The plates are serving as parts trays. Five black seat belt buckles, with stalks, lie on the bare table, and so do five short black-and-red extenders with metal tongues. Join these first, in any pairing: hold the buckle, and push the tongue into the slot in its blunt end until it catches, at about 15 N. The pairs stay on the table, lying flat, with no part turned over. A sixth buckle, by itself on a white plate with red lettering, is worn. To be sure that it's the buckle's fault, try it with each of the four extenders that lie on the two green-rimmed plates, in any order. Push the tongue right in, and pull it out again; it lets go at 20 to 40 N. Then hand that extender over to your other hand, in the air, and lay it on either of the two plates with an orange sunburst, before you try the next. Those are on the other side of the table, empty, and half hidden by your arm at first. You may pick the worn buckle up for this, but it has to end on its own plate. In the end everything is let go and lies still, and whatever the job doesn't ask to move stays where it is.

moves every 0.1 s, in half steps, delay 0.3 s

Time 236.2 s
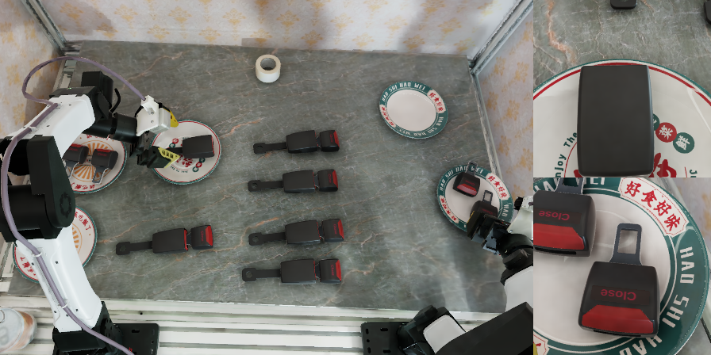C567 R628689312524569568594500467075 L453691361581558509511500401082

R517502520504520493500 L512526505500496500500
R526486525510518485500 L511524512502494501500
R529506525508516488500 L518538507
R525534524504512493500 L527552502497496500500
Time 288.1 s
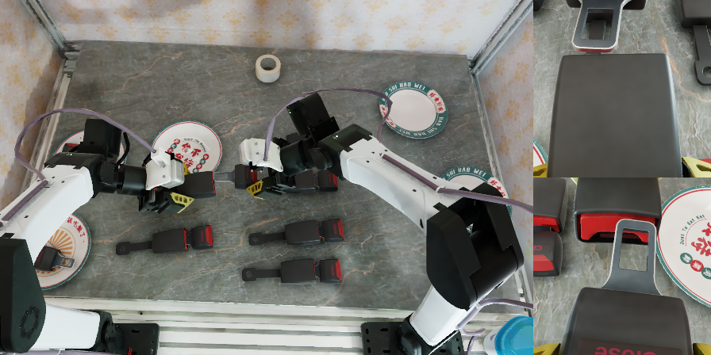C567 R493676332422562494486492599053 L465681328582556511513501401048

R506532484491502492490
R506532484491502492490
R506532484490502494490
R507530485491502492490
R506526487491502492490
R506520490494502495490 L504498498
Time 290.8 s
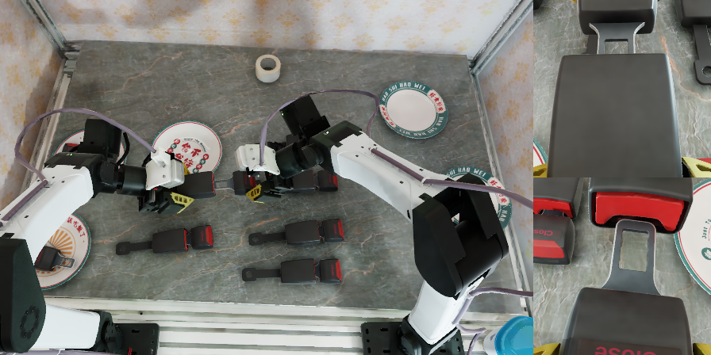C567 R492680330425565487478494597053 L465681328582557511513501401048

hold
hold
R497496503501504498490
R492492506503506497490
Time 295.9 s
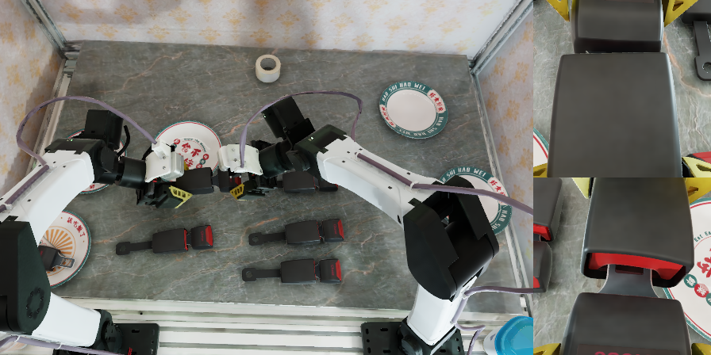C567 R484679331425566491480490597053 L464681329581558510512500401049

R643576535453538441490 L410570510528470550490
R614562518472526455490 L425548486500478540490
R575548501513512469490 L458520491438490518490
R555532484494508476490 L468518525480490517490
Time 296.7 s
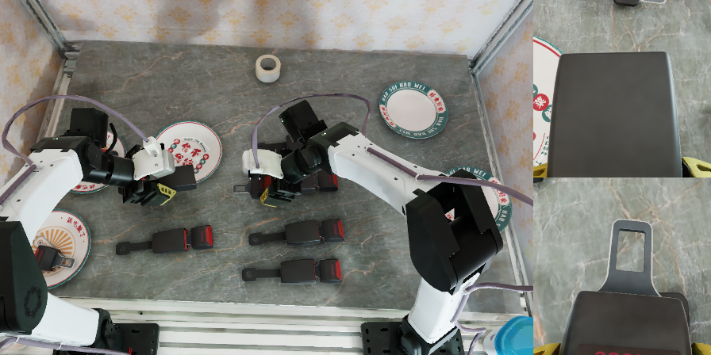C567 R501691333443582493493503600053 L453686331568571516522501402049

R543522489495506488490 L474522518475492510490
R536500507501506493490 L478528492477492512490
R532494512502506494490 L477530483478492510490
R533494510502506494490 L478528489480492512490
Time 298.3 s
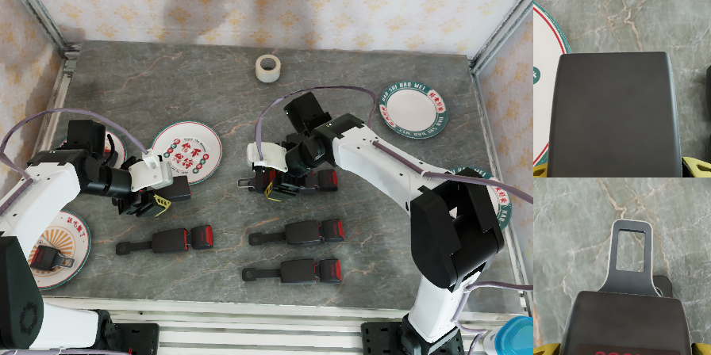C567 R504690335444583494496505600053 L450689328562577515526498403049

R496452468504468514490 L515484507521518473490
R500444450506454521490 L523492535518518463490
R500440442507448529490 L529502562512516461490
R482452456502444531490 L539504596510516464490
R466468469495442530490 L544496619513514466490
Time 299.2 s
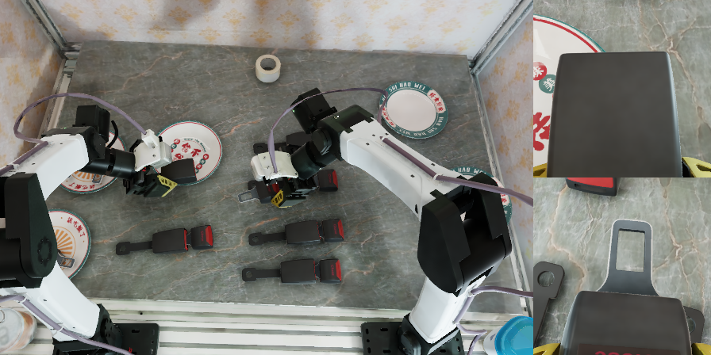C567 R503681328440577478463497593053 L452694344575565511520493402049

R428514523491476513490 L536518544513510485490
R442520519492484509490 L527522515506508487490
R466524497488490505490 L523514498503506487490
R478524486485494503490 L522506493502506488490
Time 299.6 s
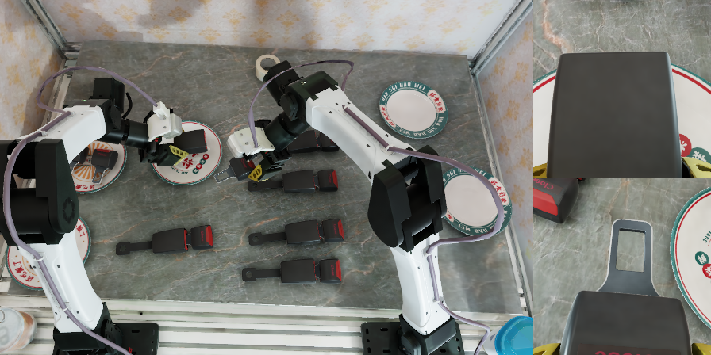C567 R490680341437572471447488584053 L457697362579560513515501401049

R484522479483494501490 L522500493503506487490
R483520480485496503490 L522498493503506487490
R480520483487496502490 L522498493503506487490
R482522484487496502490 L521498491502506488490
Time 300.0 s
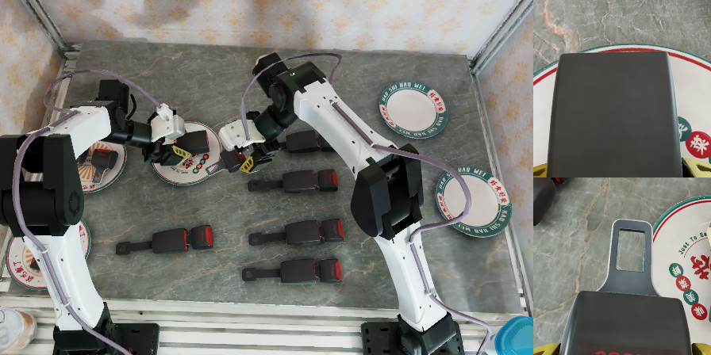C567 R486681344437572470444486582053 L457700363579560512515500401049

R483520486487496502490 L521496491502506488490
R489512491493498502490 L521496491502506488490
R497500495 L521498491503506490490
R500492500 L515500492501504493490
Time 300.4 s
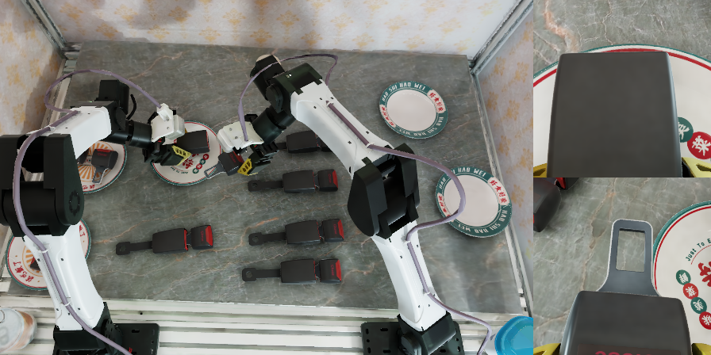C567 R485683343437570466443488582053 L458700363579560512515500401049

R502494501 L508502491
R502494501 L502504494
R502494501 L498502499
R502496501 L498502499
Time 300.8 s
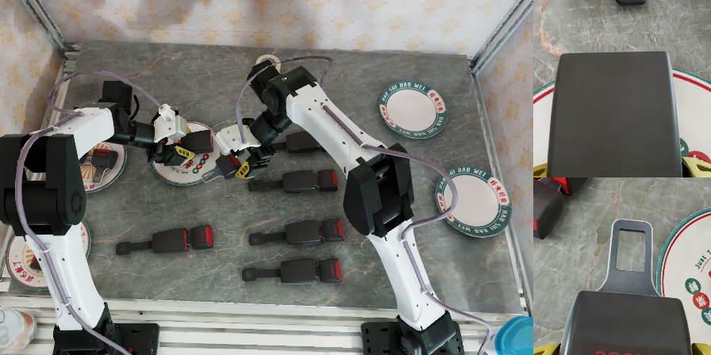C567 R484684342437569464443490581053 L460700363582556511513501401049

R502496501
R502496501
R502496501
R502496501
R502496501 L497510500
R502494501 L497518500
R500494503 L497518500500500500537
R500492503 L497514500500500500537
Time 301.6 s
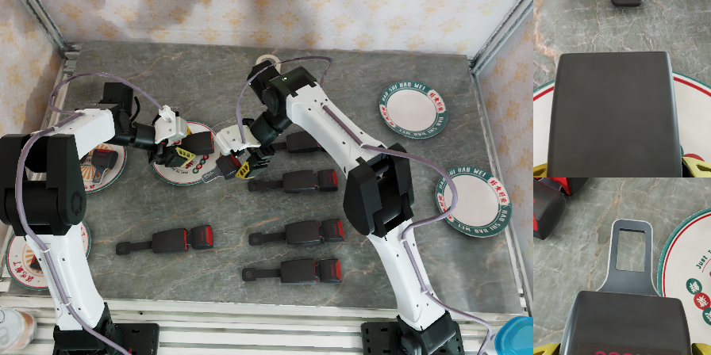C567 R484684342437569464443491581053 L461700362583555511513500401049

R500492503 L497506500502500501531
R500492503 L493514499499498507500
R499492504 L490518499498498509500
R499494504 L491518498497498510500
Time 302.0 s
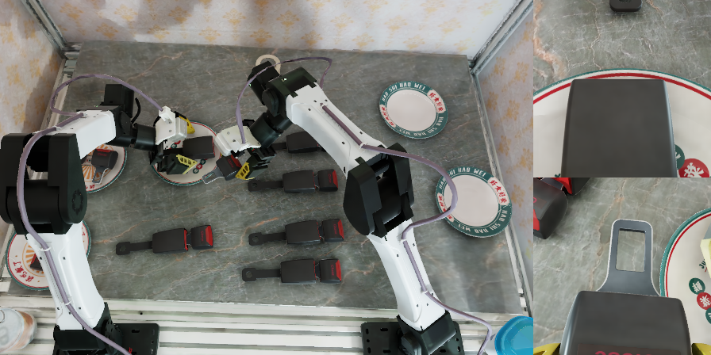C567 R484685341437569463443491581053 L461700362584552511512501401083

R499496504 L491518498497498510500
R500496503 L490484494492498509500
R500496503 L489448488489498509500
L484412497499494507500
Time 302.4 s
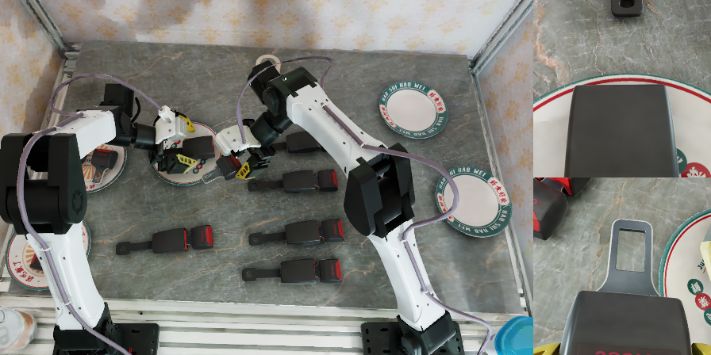C567 R484684341437569464443491581053 L462700363585552511512502401084

L481376516515490507500
L477372493519480508500
L469388463516472509500
L468432420503462508500
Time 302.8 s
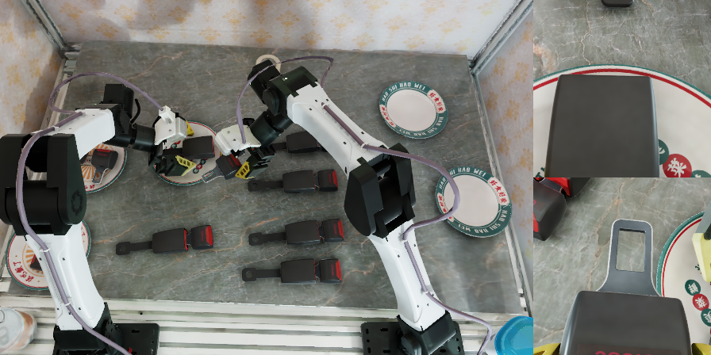C567 R484684341437569464443490581053 L461698361583555509513497401084

L471466404495454509500
L476482427494440510500
L477480456497428513500
L516474475507440511476
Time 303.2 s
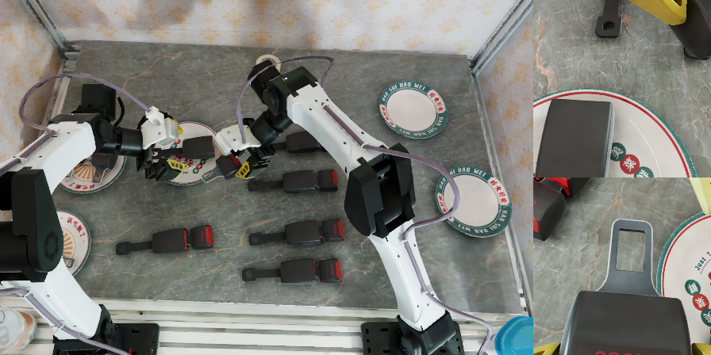C567 R484684341437569464443490581053 L458685350579558520523502403084

L559472474510454506476
L584472506510474501487
L584470540510482498500
L558478555508486499500
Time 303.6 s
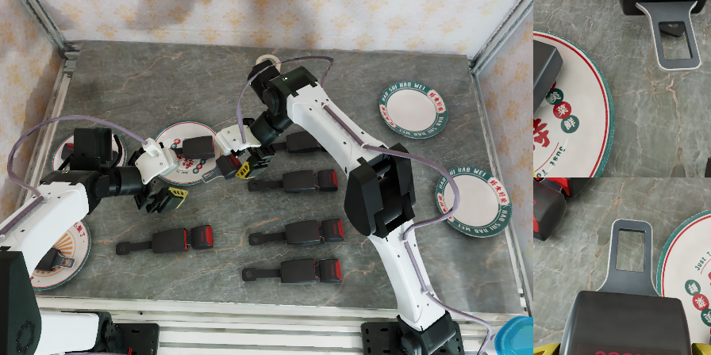C567 R484684341437569464443490581053 L458687334568565534546498411067

L542488546506490500500
L524480539508492499500
L513470537513492498500
L507464541515492497500
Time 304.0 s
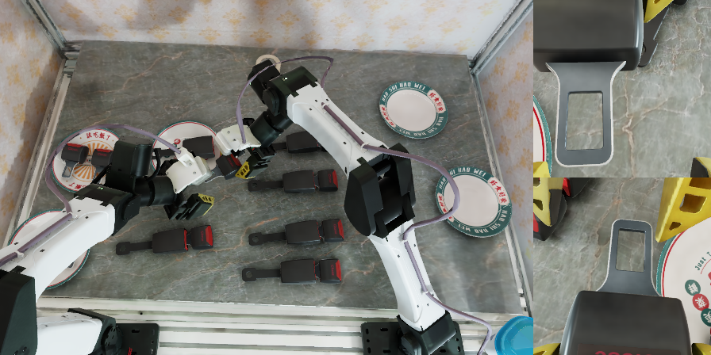C567 R484684341437569464443490581053 L471689331566567534548497412061

L507462541515492497500
L507462538515494497500
L509462536515494497500
L507468529513496498500
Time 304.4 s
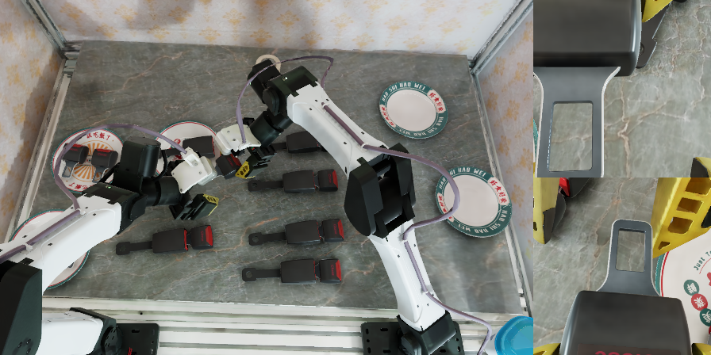C567 R484683342437569464443490581053 L473691331565568533549495413061

L504480517507496498500
L501490508
L500496503
L502496501
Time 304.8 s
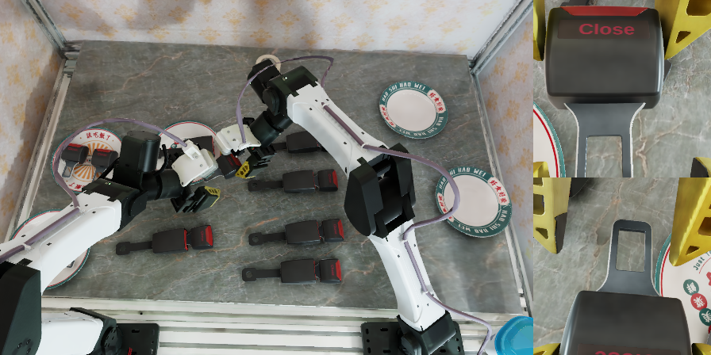C567 R484683342437569464443490581053 L473687335565566538551499414061

hold
hold
hold
hold
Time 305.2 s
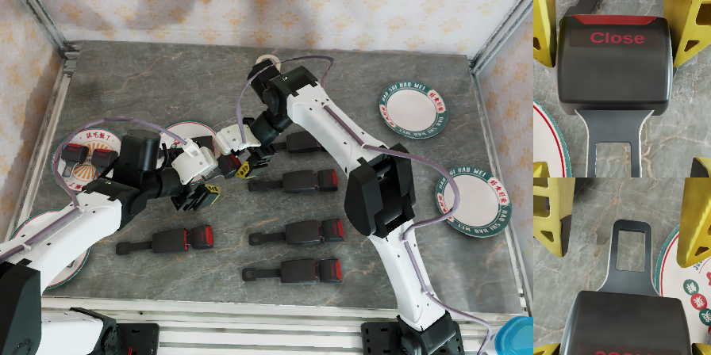C567 R484683342437569464443490581053 L474686336565566539552500415061

hold
L502490501506502500500
L502482504510502498500
L502486501510502498500
L500494497506502500500
L500496494
L498498493
L498498493
L499498492
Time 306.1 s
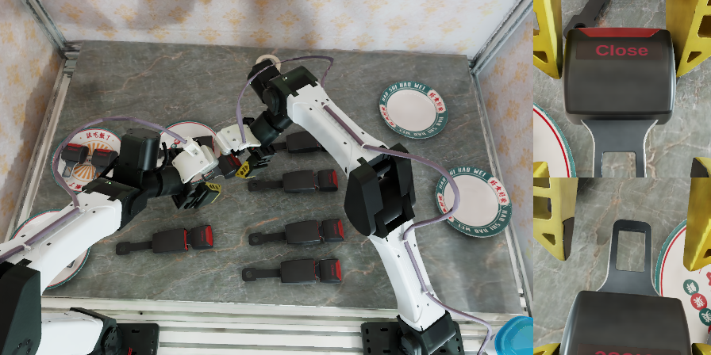C567 R484683342437569464443490581053 L474686337565565540552501415061

L498498493
L498498493
L498500493
L498502493
L498506493
L498508493
L498510493
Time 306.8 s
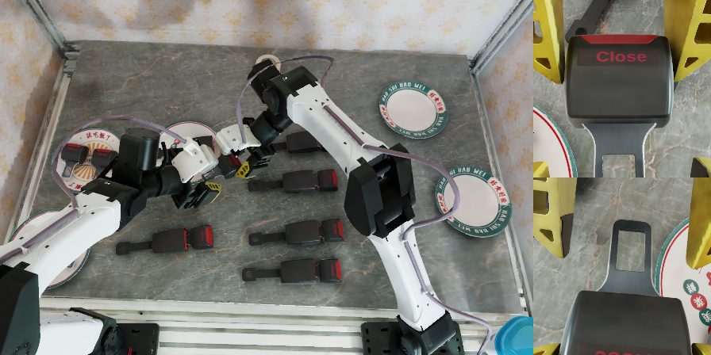C567 R484683342437569464443490581053 L474684337565564541552502414061

L500508494
L500504497
hold
hold
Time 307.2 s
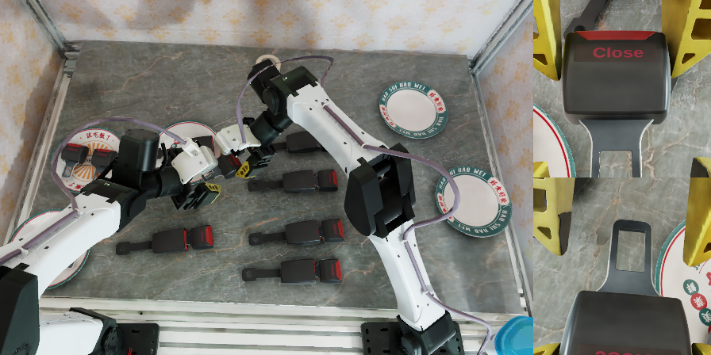C567 R484683342437569464443490581053 L474685337565564541552502414061

hold
L500500500500500500460
L500500500500500500460
L500500500500500500460
L501500498500500500479
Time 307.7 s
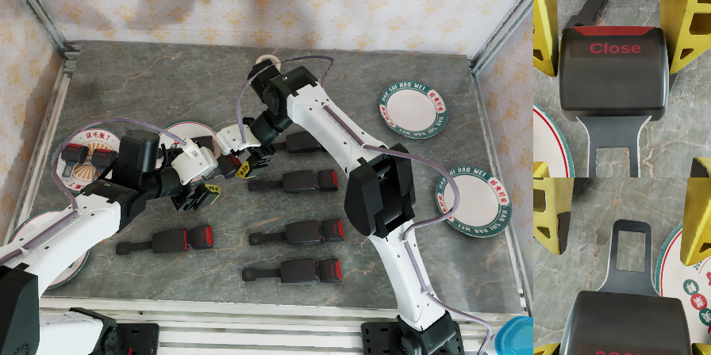C567 R484683342437569464443490581053 L474685336565564540551502414051

L501500498500500500480
L501500498500500500480
L501500498500500500480
R500502500500500500527
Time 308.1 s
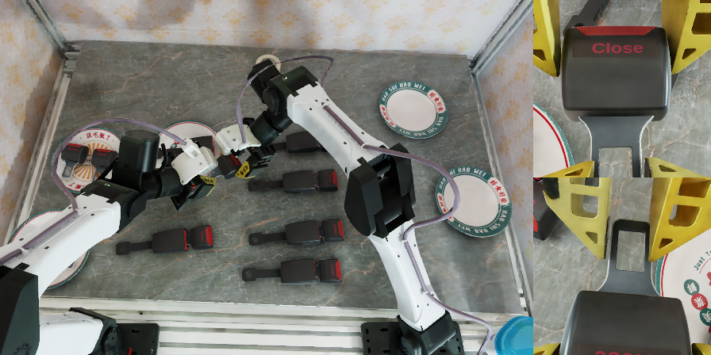C567 R484683342437569464443490581053 L474685336565564541552502414021

R500502500500500500527
R500502500500500500524
L499498502
L497496503
L497496503
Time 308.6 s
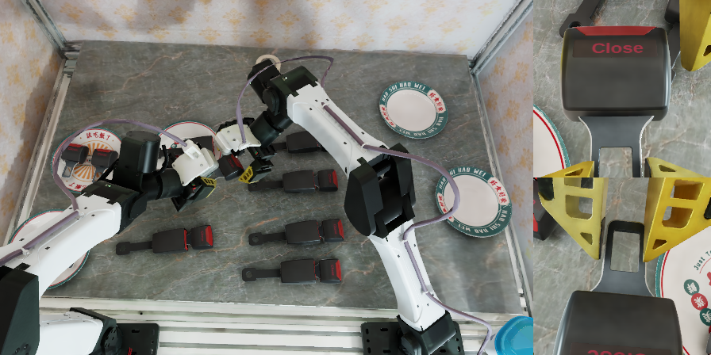C567 R484683342437569464443490581079 L474686336565565540551502414021

L497498503
R520488498502496501500 L472500502498486499490
R538474498502490501500 L445500500496474499490
R566464503503492503500 L414508477492452501490
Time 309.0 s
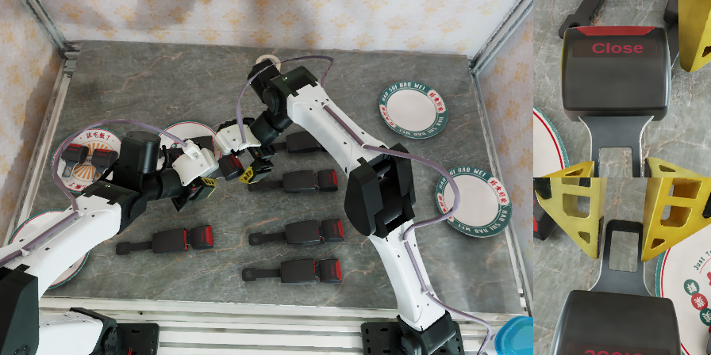C567 R484683342437569464443490581079 L474685336565564540551502414021

R591456514 L394512465487430502490
R599468511498500499500 L396522443486418504490
R592472500496502499500 L400526438485412503490
R567486489493502496500 L403528438487408502490
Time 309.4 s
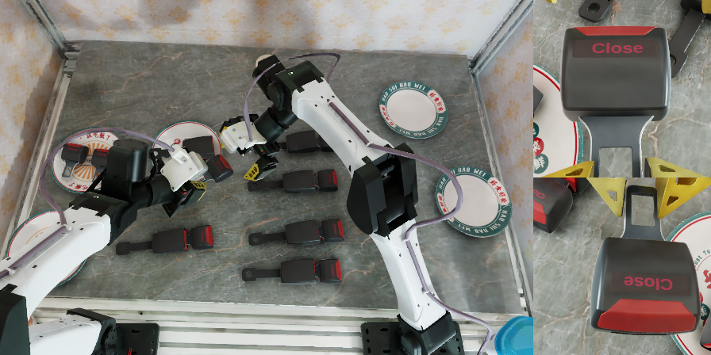C567 R488681343437569465440486579079 L466686332559565548561502421021

R550502482488500495500 L407530436487408502490
R530512481488500495500 L409522446492408501490
R519514477487498494500 L404518452496408499490
R515510479488500495500 L405510461497408497490
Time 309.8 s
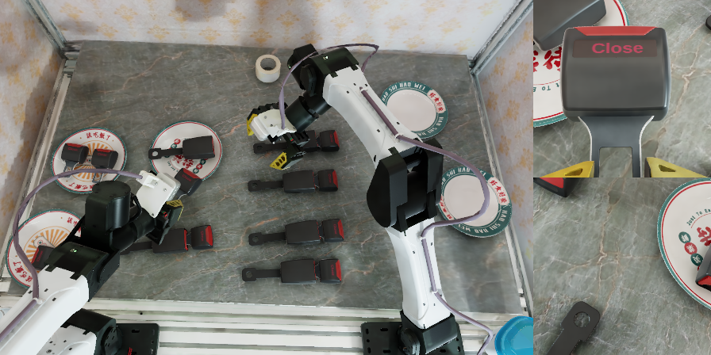C567 R501677347435569468443484581079 L454686322537565566586503449021

R514504483490500497500 L406504465500408494490
R513504485490500497500 L407500471500410494490
R513504485490500497500 L406498472501410496490
R512504486493500496500 L404494474503410497490
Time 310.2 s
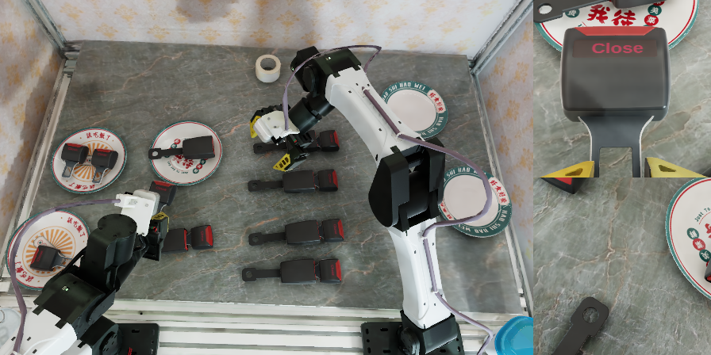C567 R502678347436569467443486581079 L445686314513563576598500483021

R508504488494500498500 L410488476505414497490
R504500493 L415478483508416497490
R501494498 L418480485506418500490
R500492500 L420482489504422501490
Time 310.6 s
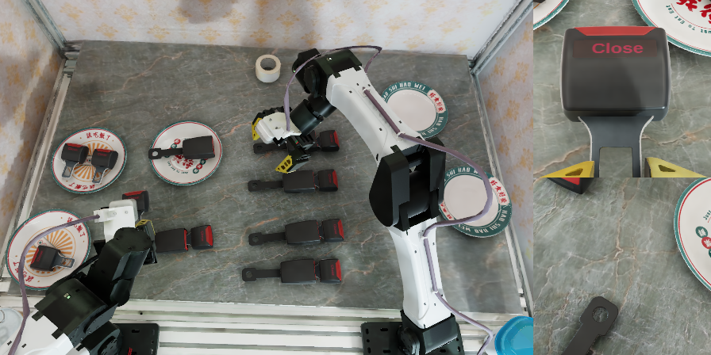C567 R503679345436569464443489581079 L435687309488564576598496519021

R500492500 L419482494504422501490
R499494502 L412482501506420502490
L408482506505420504490
L404484508503420505490
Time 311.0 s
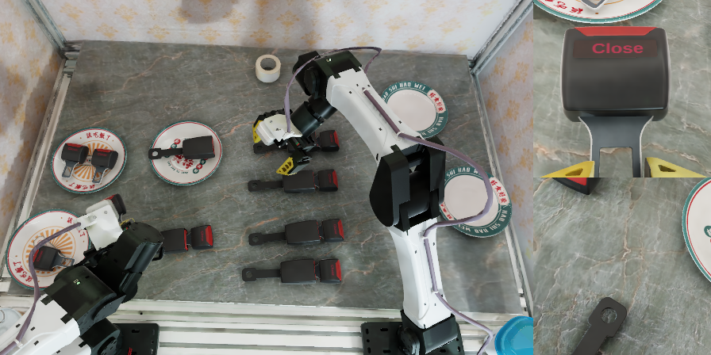C567 R504679345437568463443490581079 L427687307466565567586493551021

L401484508501420508490
L403486512501424508490
L408486519502428510490
L419496518501440511490
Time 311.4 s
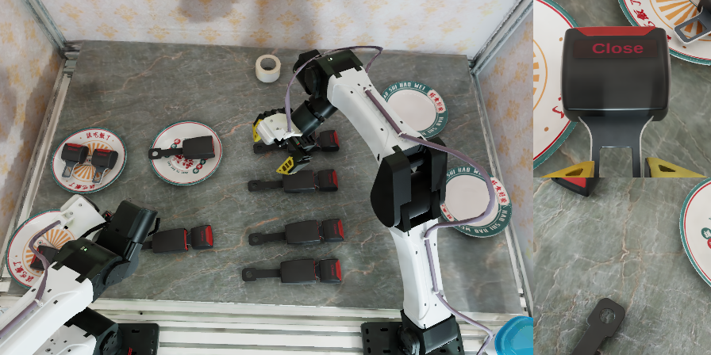C567 R504678345437568464443490581079 L415688309445568548560492580021

L428506517498450512490
L448520500494466513490
L462526489491478513490
L475520484490488515490
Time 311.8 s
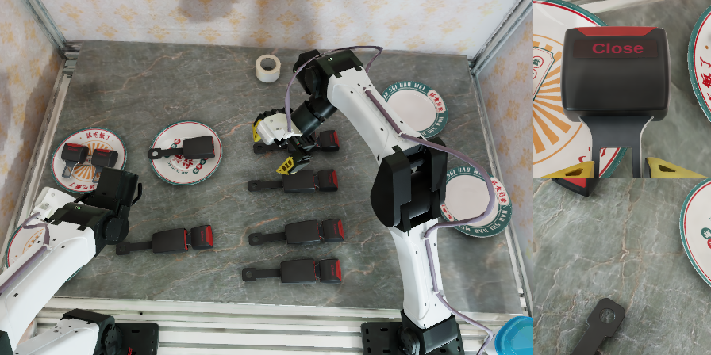C567 R504678345437568464443490581079 L404690312433569526529492595021

L475518476487490515490
L475512474487490515490
L475508474487492515490
L475502476487492515490
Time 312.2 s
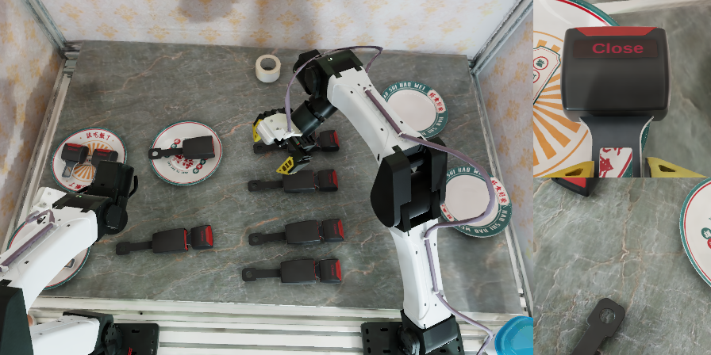C567 R504678345437568464443490581079 L401694313431570520521493597021

L475502474487492515490
L475502476487492515490
L475502476487492515490
L480500477488494514490
L486498483491496511490
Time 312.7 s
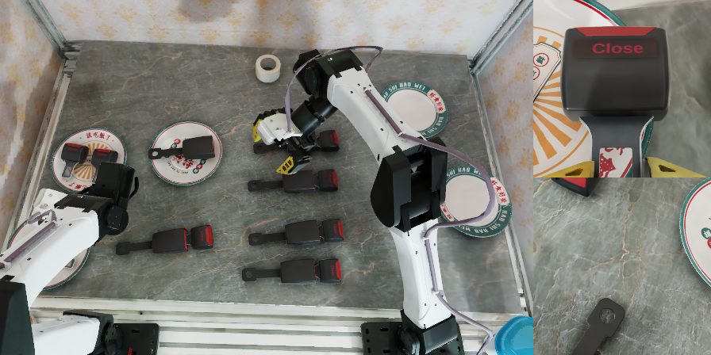C567 R504678345437568464443490581079 L401695313431569519521494598021

L490498484492498506490
L495500488495498503490
L498502490
L501502496
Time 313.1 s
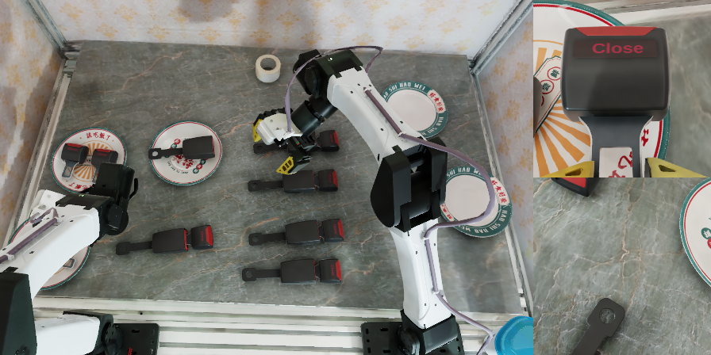C567 R504678345437568464443490581079 L398695311427566516518497598021

hold
hold
hold
hold
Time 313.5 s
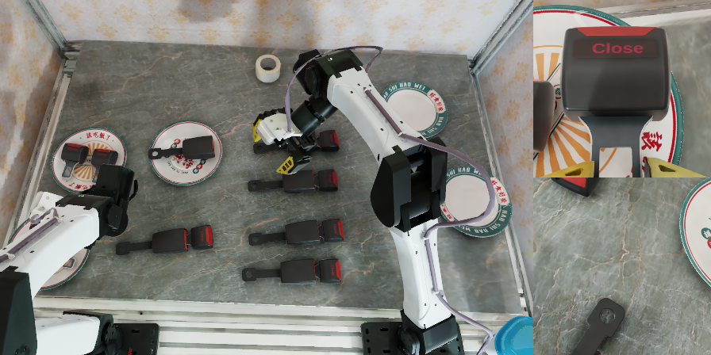C567 R504678345437568464443490581079 L398695310426565514517499598021

L502508501
L502516501
L501526498
L503532503
L503530508507500498490
L504526511510500498490
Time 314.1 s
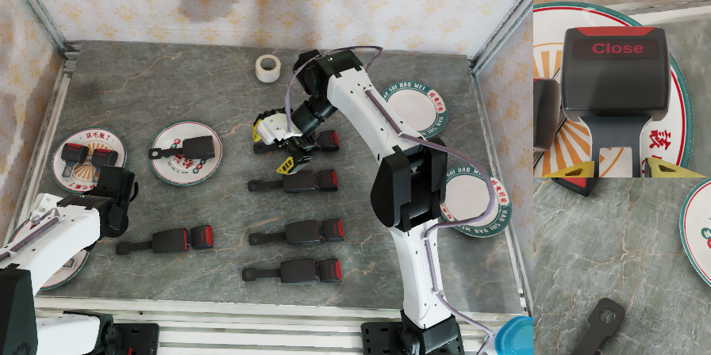C567 R504678345437568464443490581079 L398696308425566512517502598021

L504520514511500499490
L505516512511502499490
L505510515511502499490
L504504517510500498490
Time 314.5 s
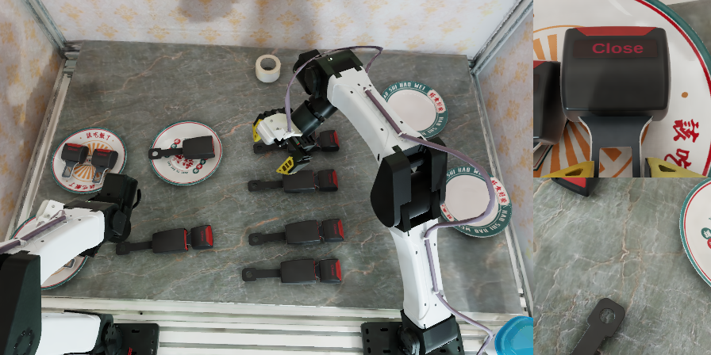C567 R504678345437568464443490581079 L397701306425566510517505598021

L504500517510500498490
L504498517510500498490
L504498517510502498490
L504498517510502498490
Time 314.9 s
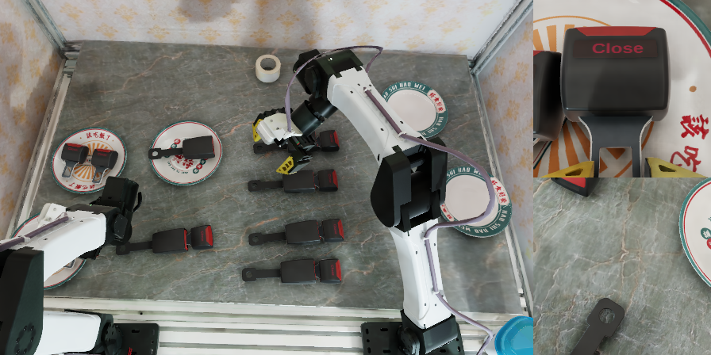C567 R504678345437568464443489581079 L397703306425566510517504599021

L504498514507502498490
L502498510
L503498505
L502498504
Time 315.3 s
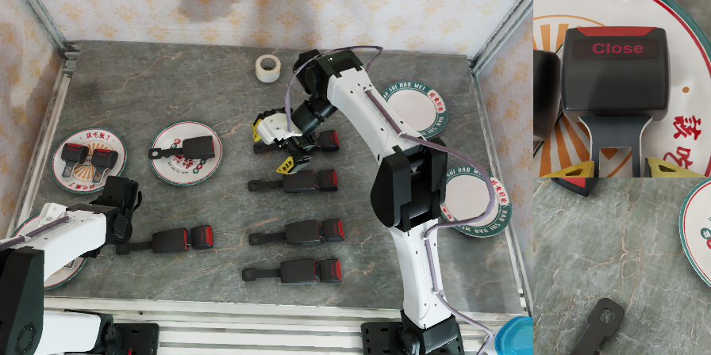C567 R504678345437568464443489581079 L397703307425566512517501599021

hold
hold
L502500501500500500515
L502500501500500500515
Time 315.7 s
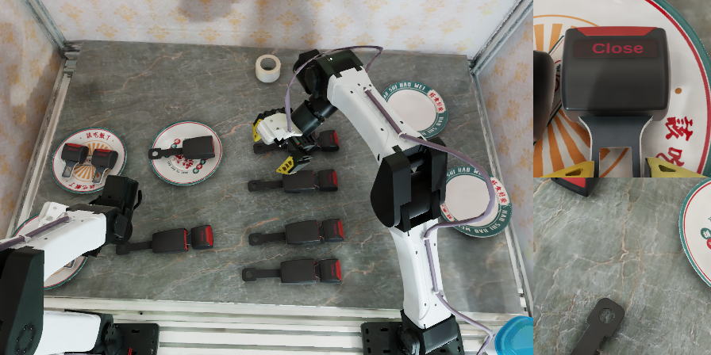C567 R504678345437568464443489581079 L397703308426566513517500599021

L502498501500500500513
hold
hold
hold
L499476489494498500500
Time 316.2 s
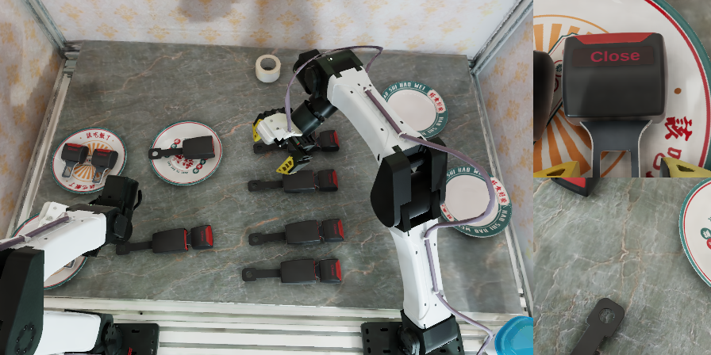C567 R504678345437568464443489581079 L397703308426566513517500599034

L498452475489496501500
L502424476492492501500
L508410478496490499500
L525412495497492500500
L536418507494496500500
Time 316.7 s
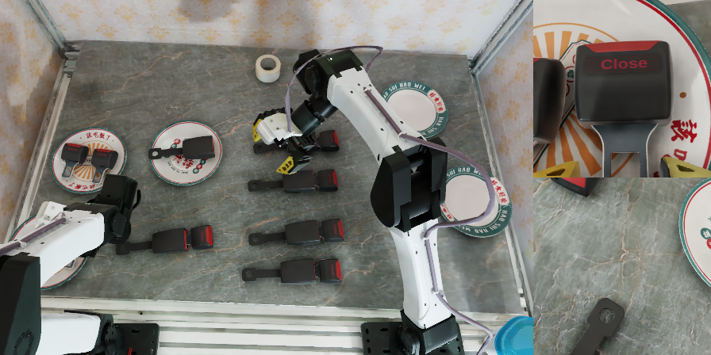C567 R504678345437568464443489581079 L397701307425566511517502599034

L541430517497498500540
L538444517496498499540
L527472505490498502526
L520490496487500502506
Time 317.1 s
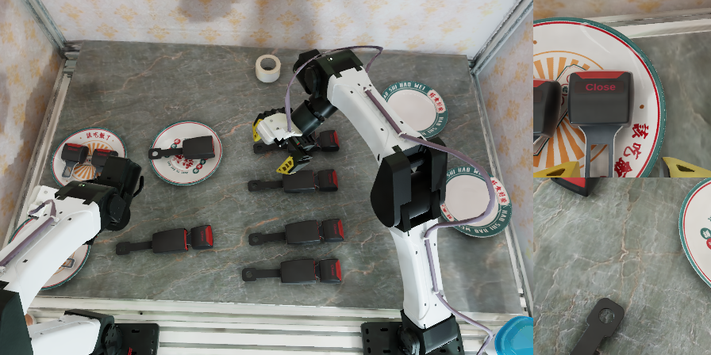C567 R504678345437568464443489581079 L402685311426566515516496599044

L509500489487498502500
L502500488490498502500
L499500492494496500500
L501500493494498500500
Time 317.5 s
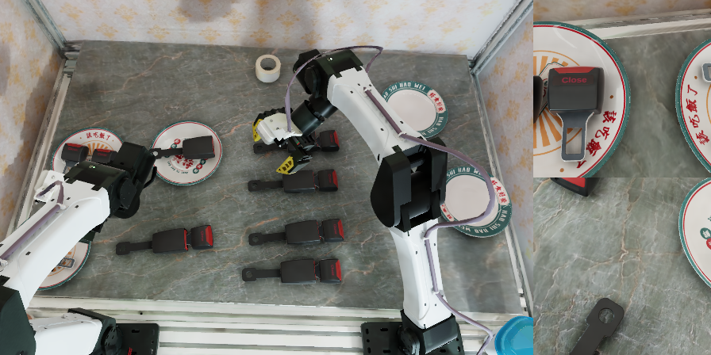C567 R504678345437568464443489581079 L407679315426565516518496598079

L500500494494498500500
L500500494494498500500
L501500496
hold
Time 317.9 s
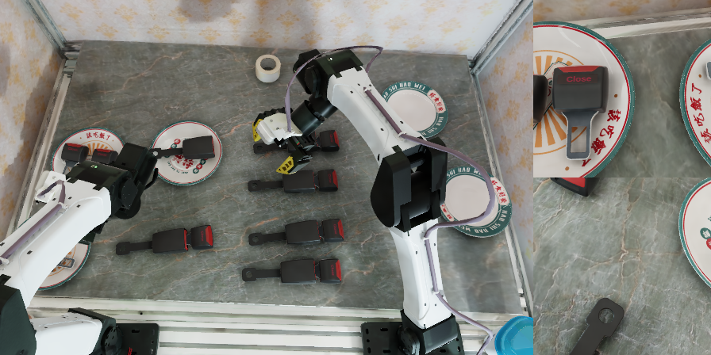C567 R504678345437568464443489581079 L407679314426565515518497598079

hold
hold
hold
hold
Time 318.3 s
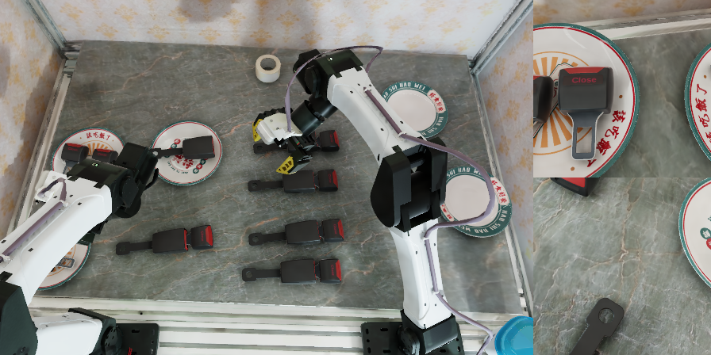C567 R504678345437568464443489581079 L407679313425565514517499599079

hold
hold
hold
hold
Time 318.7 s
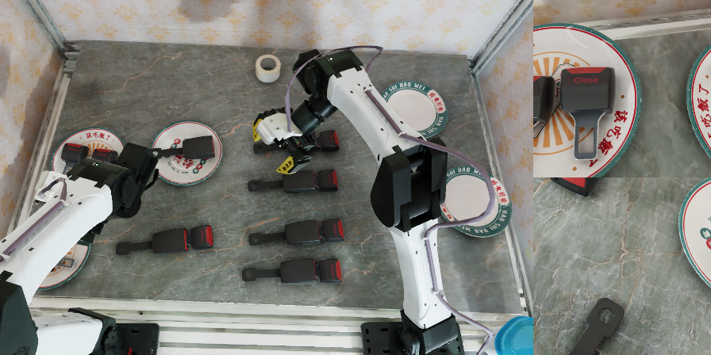C567 R504678345437568464443489581079 L407679313425565513517500599079

hold
hold
hold
hold
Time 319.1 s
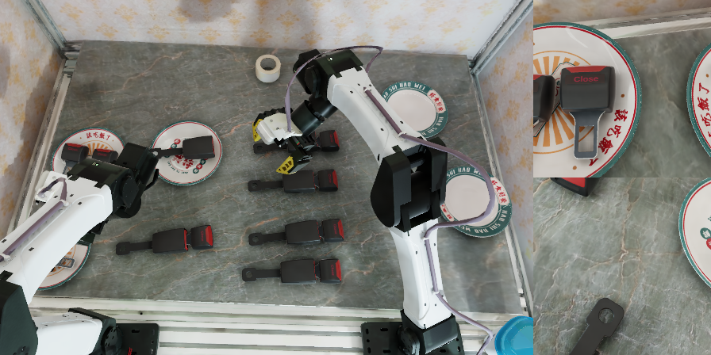C567 R504678345437568464443489581079 L407679313425565513517500599079

hold
hold
hold
hold
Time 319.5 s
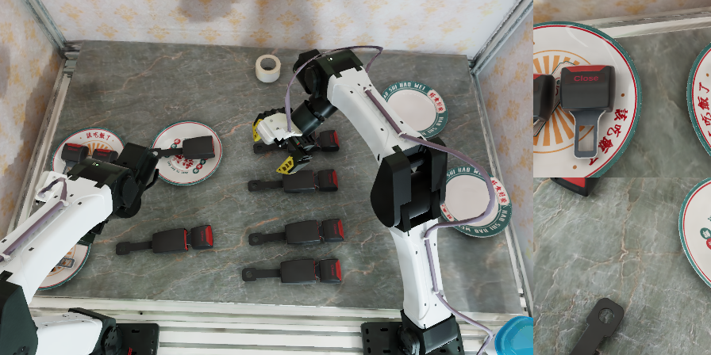C567 R504678345437568464443489581079 L408679313426565513517500599079

done
